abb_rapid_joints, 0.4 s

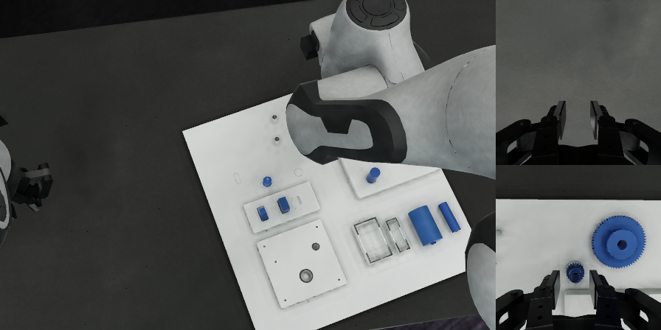R joints 3 21 3 -131 -2 153 -48, 530 -189 57, 1 0 -100, 18 -98 0, 30. L joints 14 -10 -9 -148 -2 139 -48, 430 290 181, 0 0 -100, 18 -98 0, 26. Camera 157 26 1007, 31 -6 -95, -18 -98 0
T_ROB_R: MoveAbsJ [3.4,21.0,2.6,-131.2,-2.1,152.7,-47.6], vmax, fine, tool0;
T_ROB_R: g_MoveTo 30.3;
T_ROB_L: MoveAbsJ [14.3,-9.8,-9.1,-148.3,-2.3,138.5,-48.2], vmax, fine, tool0;
T_ROB_L: g_MoveTo 25.8;

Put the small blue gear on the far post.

T_ROB_R: MoveAbsJ [3.5,20.7,2.5,-131.7,-2.1,152.6,-47.4], vmax, fine, tool0;
T_ROB_R: g_MoveTo 30.1;
T_ROB_L: g_MoveTo 26.2;
